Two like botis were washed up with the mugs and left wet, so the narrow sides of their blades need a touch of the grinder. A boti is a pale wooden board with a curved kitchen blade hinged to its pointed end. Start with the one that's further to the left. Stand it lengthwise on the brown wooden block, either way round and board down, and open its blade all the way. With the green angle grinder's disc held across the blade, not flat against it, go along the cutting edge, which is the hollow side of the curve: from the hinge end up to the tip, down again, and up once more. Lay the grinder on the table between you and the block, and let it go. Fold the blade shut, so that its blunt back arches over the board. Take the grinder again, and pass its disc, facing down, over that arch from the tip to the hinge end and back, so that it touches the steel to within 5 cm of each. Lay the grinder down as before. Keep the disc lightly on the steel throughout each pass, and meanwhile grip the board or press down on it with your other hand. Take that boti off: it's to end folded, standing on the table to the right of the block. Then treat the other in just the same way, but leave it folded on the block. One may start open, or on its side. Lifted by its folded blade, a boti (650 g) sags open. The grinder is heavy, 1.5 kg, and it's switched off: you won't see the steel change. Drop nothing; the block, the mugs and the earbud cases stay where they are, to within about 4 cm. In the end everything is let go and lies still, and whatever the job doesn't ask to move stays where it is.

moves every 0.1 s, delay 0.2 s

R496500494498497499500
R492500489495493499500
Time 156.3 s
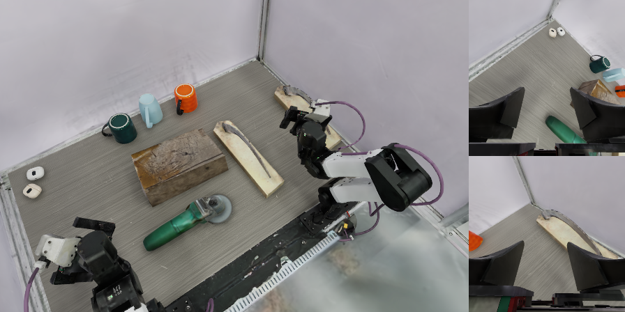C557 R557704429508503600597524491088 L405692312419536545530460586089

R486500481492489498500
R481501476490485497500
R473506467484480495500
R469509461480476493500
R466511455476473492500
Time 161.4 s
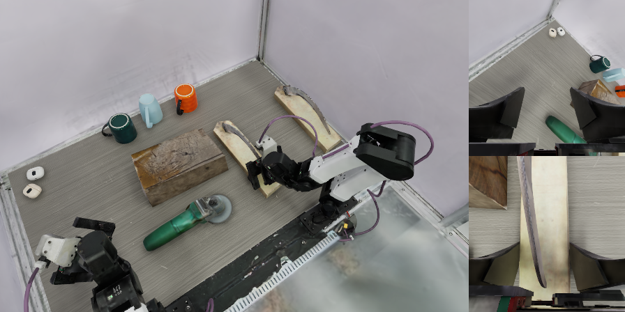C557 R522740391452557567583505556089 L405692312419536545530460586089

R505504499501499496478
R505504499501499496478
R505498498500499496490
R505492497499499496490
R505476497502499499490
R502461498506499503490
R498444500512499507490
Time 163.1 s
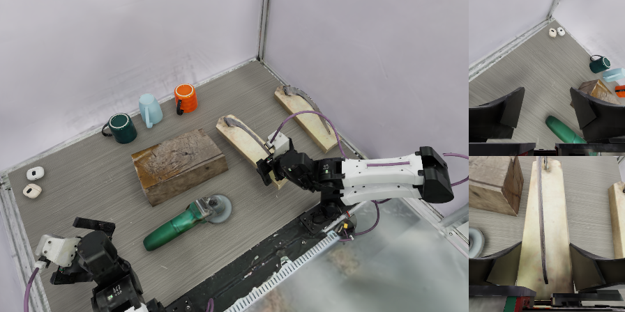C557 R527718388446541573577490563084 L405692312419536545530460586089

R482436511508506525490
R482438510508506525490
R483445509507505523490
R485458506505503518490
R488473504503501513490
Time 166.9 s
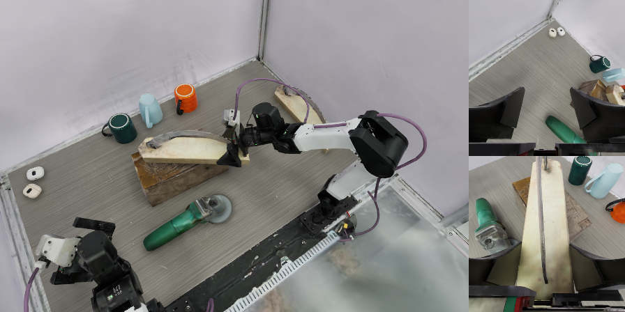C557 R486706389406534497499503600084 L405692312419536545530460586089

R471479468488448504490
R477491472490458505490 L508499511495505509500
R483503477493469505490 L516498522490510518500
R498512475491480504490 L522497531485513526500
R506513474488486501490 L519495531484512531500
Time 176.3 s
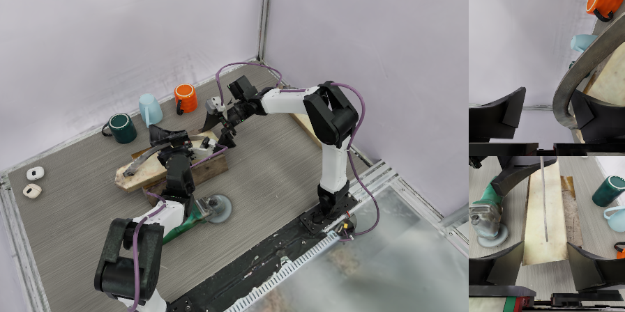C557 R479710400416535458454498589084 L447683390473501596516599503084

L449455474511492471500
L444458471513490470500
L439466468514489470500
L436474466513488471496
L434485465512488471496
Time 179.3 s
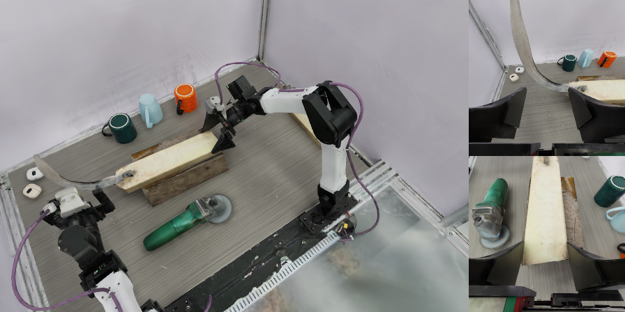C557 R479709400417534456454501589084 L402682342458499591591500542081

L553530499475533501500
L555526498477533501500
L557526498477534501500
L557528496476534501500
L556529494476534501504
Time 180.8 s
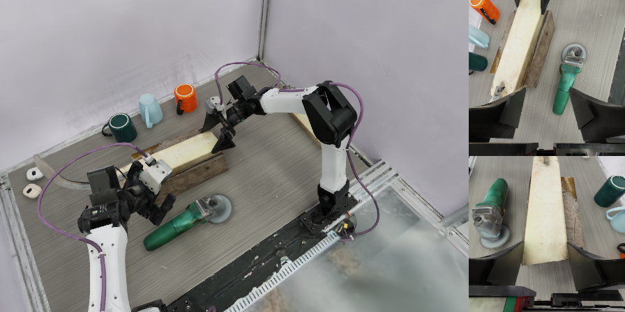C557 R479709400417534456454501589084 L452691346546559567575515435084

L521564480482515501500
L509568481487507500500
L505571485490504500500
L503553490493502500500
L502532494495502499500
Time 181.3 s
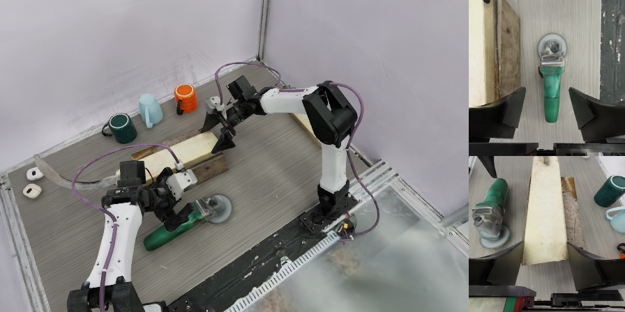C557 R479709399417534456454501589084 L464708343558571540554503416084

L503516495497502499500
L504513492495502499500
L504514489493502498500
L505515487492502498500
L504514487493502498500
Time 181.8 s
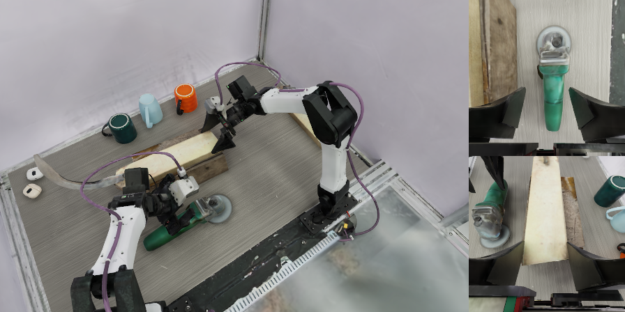C557 R479709399417534456454501589084 L464715345557571541554505416084

L504511487493501498500
L504506490495501498500
L503502494497501498500
L503501496
L502500498
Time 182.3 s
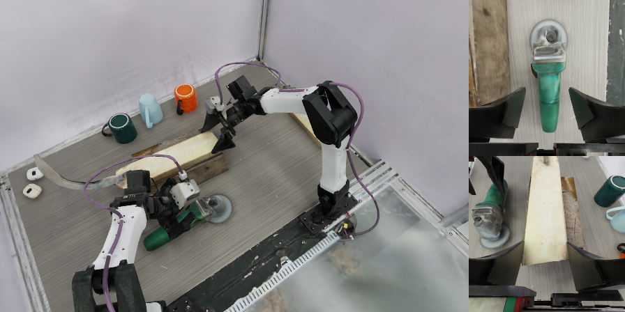C557 R479709399417534456454501589084 L464719342558573536553500415084

L502499499
L502499500
hold
hold
hold
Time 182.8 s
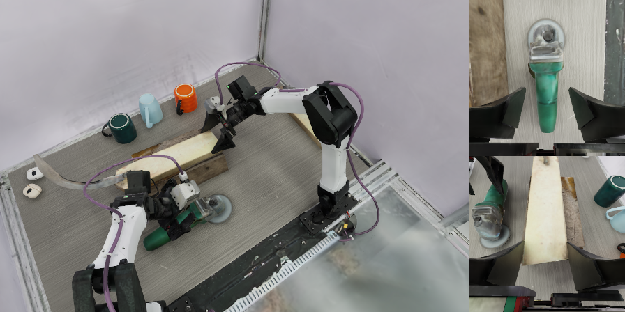C557 R479709399417534456454501589084 L465719341559573535552499415084

hold
L498514500
L495529499
L495542500
L495545505
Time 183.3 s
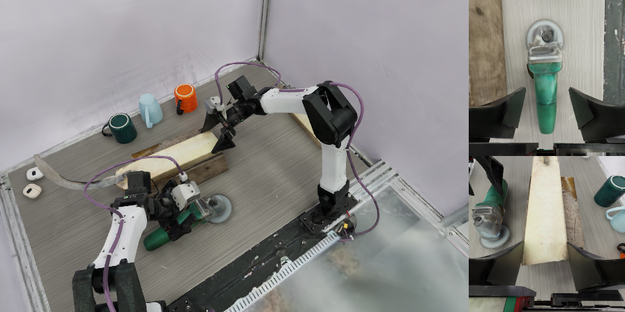C557 R479709399417534456454501589084 L465721340560573534552497415084

L496536508504499501495
L496528509504499501495
L497514509504499501500
L497506507503499501500
L497499508504499501500
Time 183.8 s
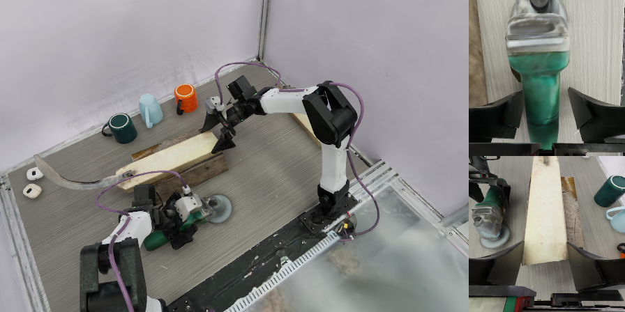C557 R479709399417534456454501589084 L465737339560573532551496414080

L497498507503499501500
L497498506
L497498505
L497498505
L498498504
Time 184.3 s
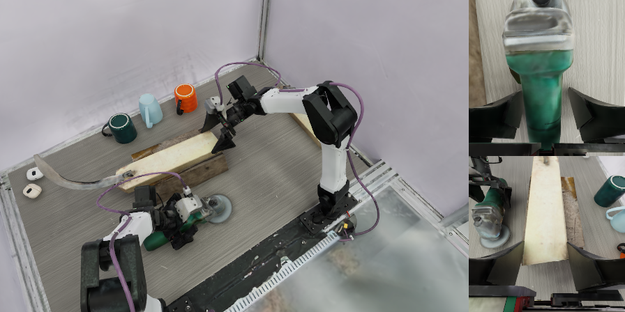C557 R479709399417534456454501589084 L465738340560573533551497414080

L498499503
L498499502
L498499502
L498499501
L498499501
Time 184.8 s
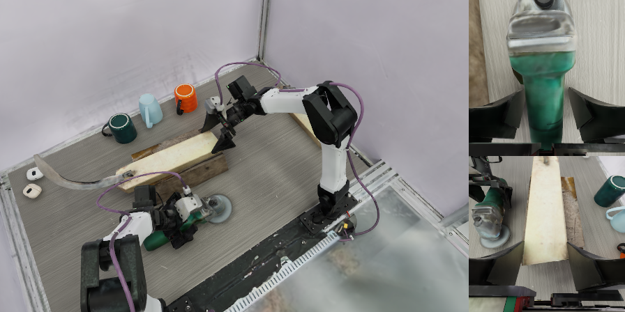C557 R479709399417534456454501589084 L465738340560573534551498414080

L498499501
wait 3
L499499501500500500460
L499499501500500500460
L500499501500500500460
L501499499499500500460
L501499499499500500460
L501499499500500500460
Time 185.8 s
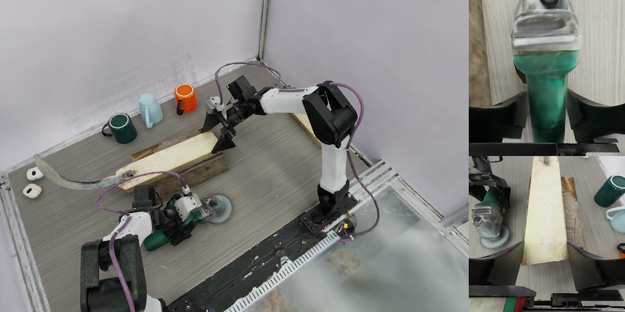C557 R479709399417534456454501589084 L464738341559573535551499414062

L503490508505501497490
L506480517510502495490
L509468523514503493490
L512455530519505491490
L514443532521505490490
L515429534523506489490
L514418530521497491490
L513409527519489493490
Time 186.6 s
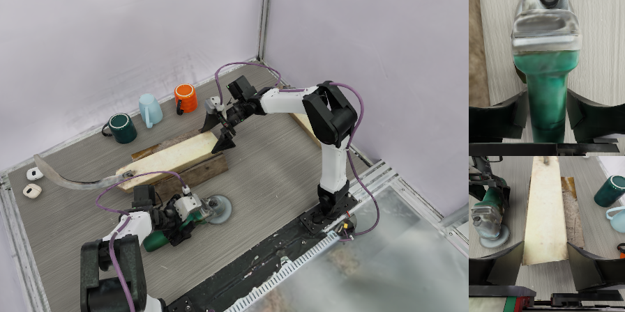C557 R479709399417534456454501589084 L464737340559574533552497414062

L511405523516481496490
L511407519513477497490
L511411516510475497490
L509415515509473498490
L506415515508471499490
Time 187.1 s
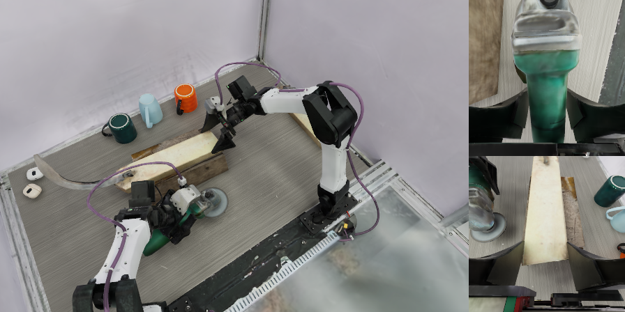C557 R479709399417534456454501589084 L464722337548578540568496427062

L504414517510470500490
L503412518512469501490
L502412518513469501490
L501413517513468502490
L500415515513467502490
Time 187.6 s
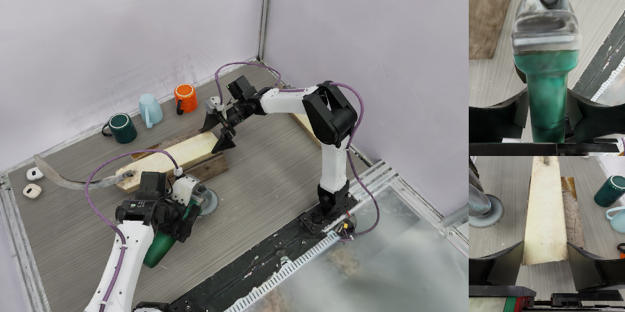C557 R479709399417534456454501589084 L464707329526589537589493455062

L501431519516475501490
L501449523517483499490
L501466527518491498490
L501470529518495499490
L503468534521497498490
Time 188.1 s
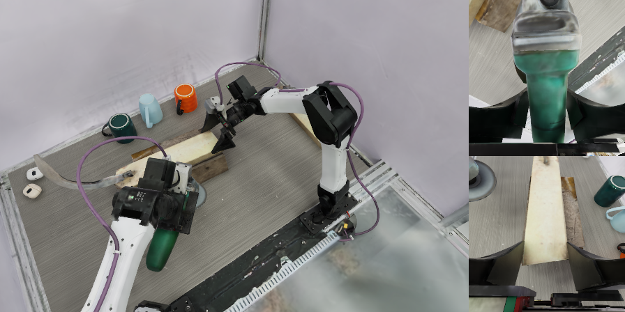C557 R479709399417534456454501589084 L463692325509593536598498481062

L505466537523498498490
L505467538524499498490
L505470536522500498490
L505477531519500497490
L505482526516500497490
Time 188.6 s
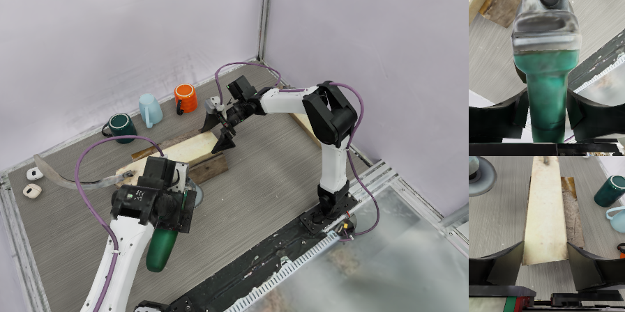C557 R479709399417534456454501589084 L462689325507592537599499484062

L504486522514500498490
L503488519512500498490
L503490517510500498490
L503493515508500499490
L503496513506500499490
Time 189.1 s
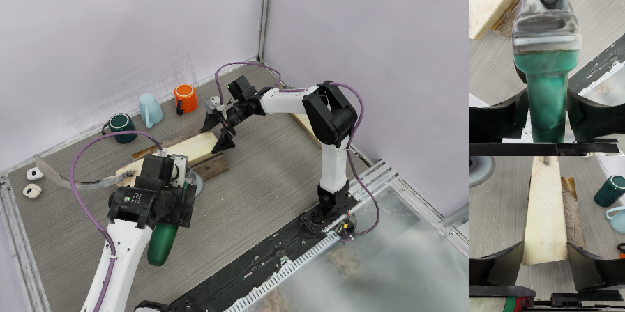C557 R479709399417534456454501589084 L463686329508588546599499484062

L502497510504500499490
L501498507
L501500504
L501500503
L501500503
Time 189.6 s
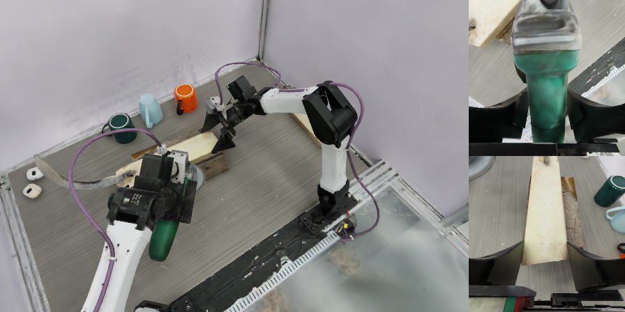C557 R479709399417534456454501589084 L464684332509586550599499484062

L501500503
L501500503
L500500503
L500500503
L500500503
L501500503
L501500503
L501500503
L489500512502491498490
L478500521503483497490
L468500529504475495490
L462500536505470495490
L462499538506469495490
L463496539508469495490
L463493539509469495490
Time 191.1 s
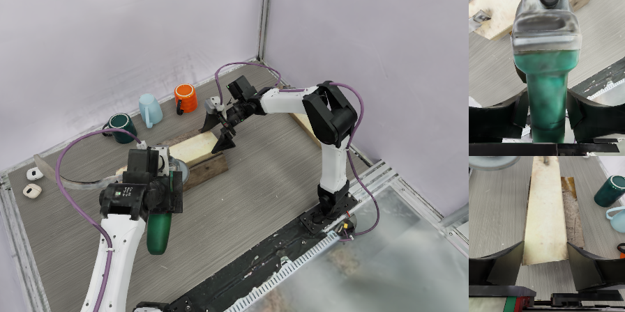C557 R479709399417534456454501589084 L455686337501586551600495507062

L462491539510468495490
L468500533509474496490
L475510526508480498490
L485509517507488500490
L492509510505493500490
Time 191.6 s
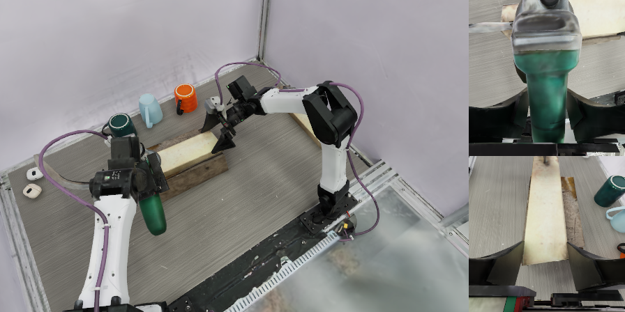C557 R479709399417534456454501589084 L443688348488584553591488540062

L495507505502496501490
L495504504502497501490
L494502505502497502490
L495502504502498502490
L495502504502498502490
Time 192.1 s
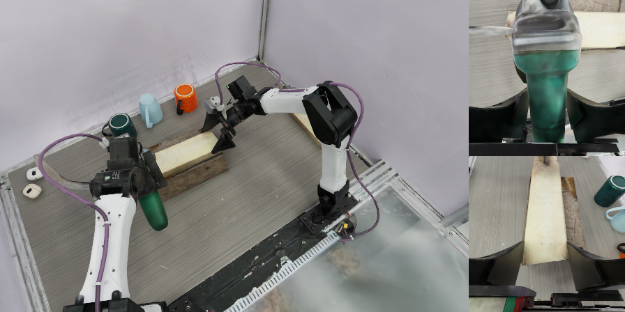C557 R479709399417534456454501589084 L441690350486583554588485546062

L495501505502498502490
L495498505503498502490
L496496507504499501490
L497495507504499501490
L498495507504500501490
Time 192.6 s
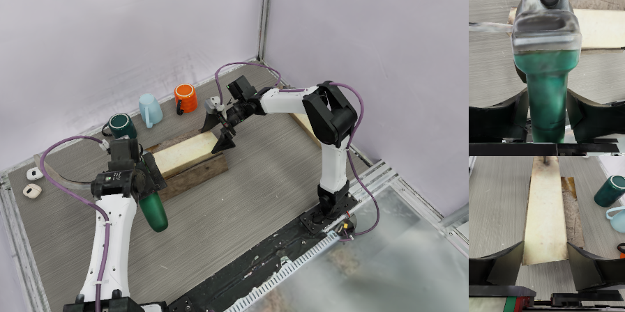C557 R479709399417534456454501589084 L440691349484583553587487547062

L499495507504500501490
L499495507504500500490
L499495507504500500490
L497501510507501500490
L496507513510502499490
L497513509507501499490
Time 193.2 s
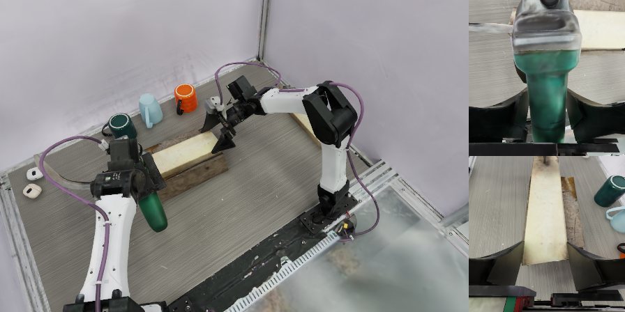C557 R479709399417534456454501589084 L440691349483583553587487548062

L501512504504501498490
L492505491500501501490
L482504479496501504490
L471502472493500509490
L461500467492497514490
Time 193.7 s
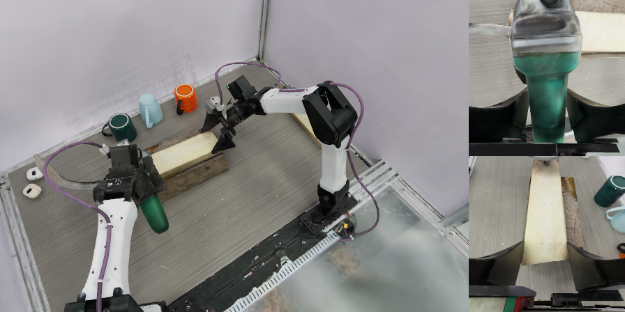C557 R479709399417534456454501589084 L439696351484581556587485547062

L453500464490495522490
L447500461488494529490
L444496458486494533490
L441491457485494535490
L440479458485494536490
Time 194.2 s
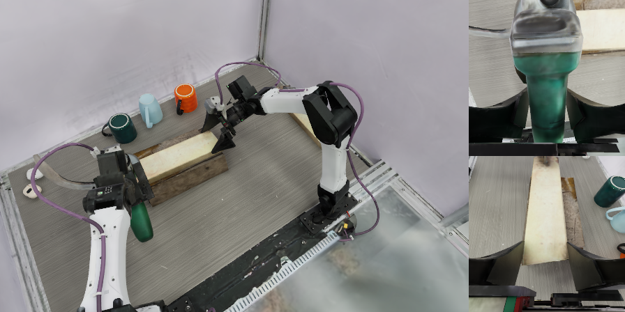C557 R479709399417534456454501589084 L430695346475580555589497545062

L442469458485494537490
L442453461487492540490
L441439462490490542490
L446431465491489542490
L453424468492489542490
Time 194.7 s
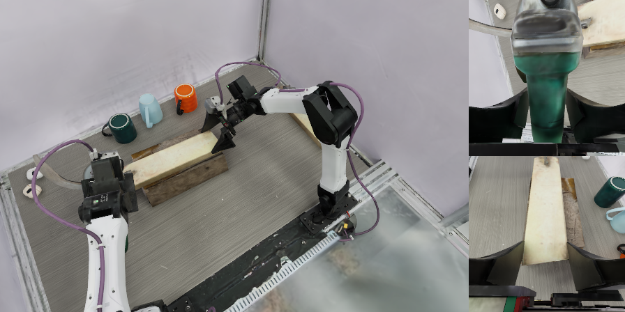C557 R479709399417533456453501588084 L416691337452574546587532538062

L459423474493489537490
L467424480494490532490
L471425484497490526490
L475428488497490523490
L477434490497490521490
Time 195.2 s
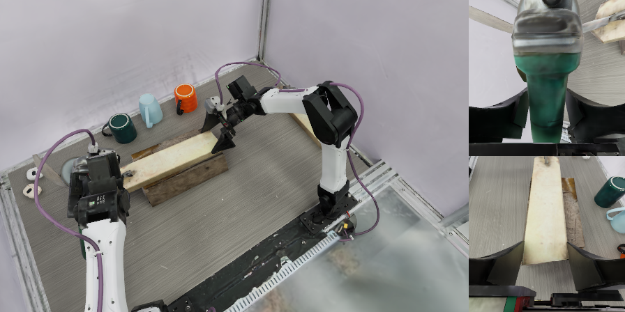C557 R479709399417534456453501588084 L408678332434563541575558530062

L478441491496490519490
L480446490496490518490
L481449489496491517490
L490475492500493510490
L497501494503495504490
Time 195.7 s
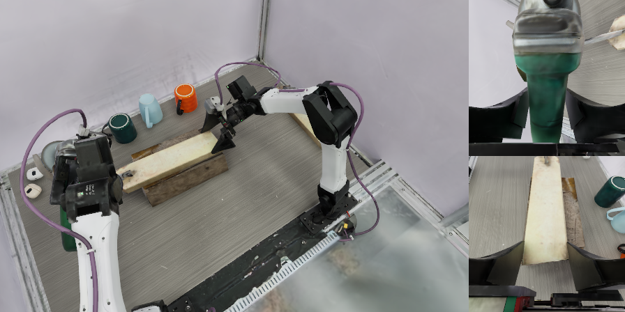C557 R479709399417534456453501588084 L405663332429557540569565530062

L500516495505495501490
L500525496506495500490
L501526497507495499490
L500522500510495499490
L501522503513494496490
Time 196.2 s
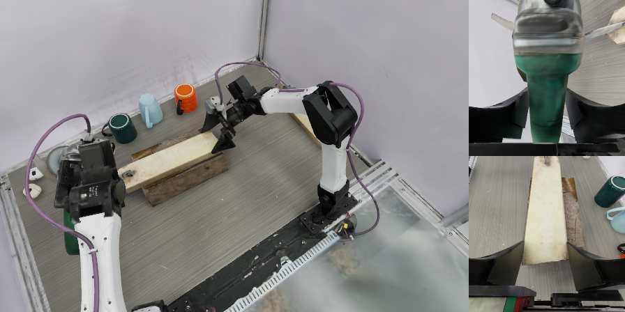C557 R479709399417534456453501588084 L406669331430560539571565527062

L503522506515494493490
L510524511518494485490
L517527515518493479490
L523529520517493475490
L528531524516494473490
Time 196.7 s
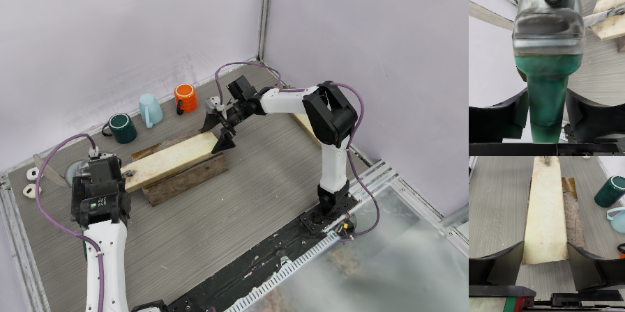C557 R479709399417534456453501588084 L410685331439568541579551533062

L535528528514495472490
L541525532513497471490
L544510539515498472490
L548500543516500471490
L548493542515501472490
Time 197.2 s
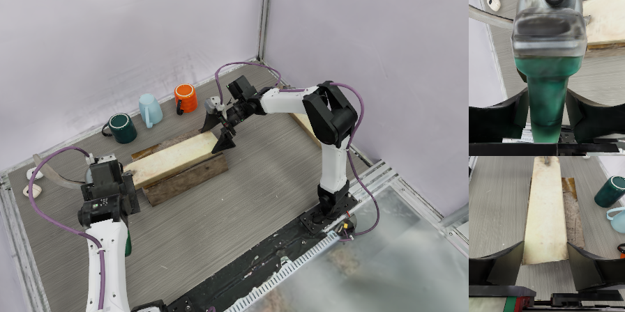C557 R479709399417534456453501588084 L419694336457576548587522544062

L545485542516501473490
L540484540514502479490
L535485539513501485490
L530488537511501490490
L527489536510500493490
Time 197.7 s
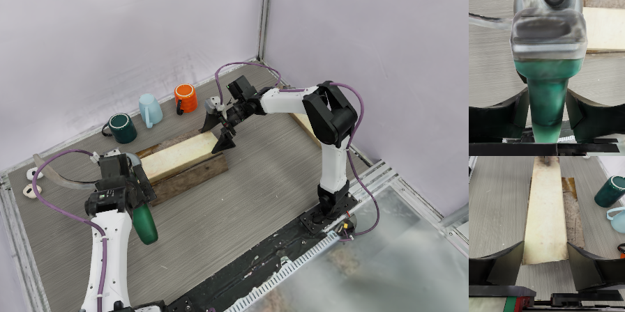C557 R479709399417534456453501588084 L433697345478580555587491549062

L504483515507501501490
L482477494503502507490
L464479480499501515490
L452482471496499521490
L443482467494497530490
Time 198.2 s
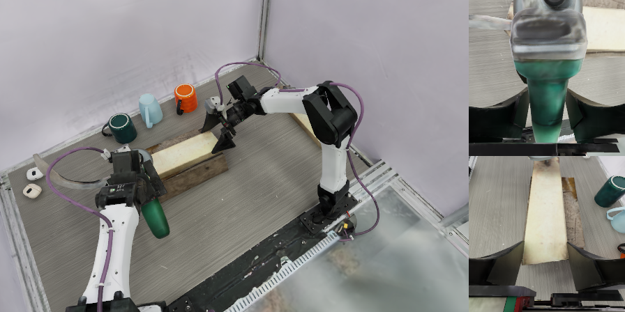C557 R479709399417534456453501588084 L438699349482581556587486547063

L440482465492497536490
L442477464489500539490
L445470464487502540490
L446449468489500542490
L443432469491497544490
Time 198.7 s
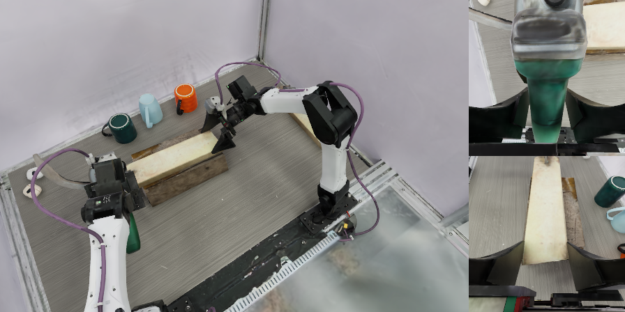C557 R479709399417534456453501588084 L421695338459577549587517547063

L450423472491495545490
L456415476491495545490
L465416485492495537490
L471419490494494530490
L476418492497493524490
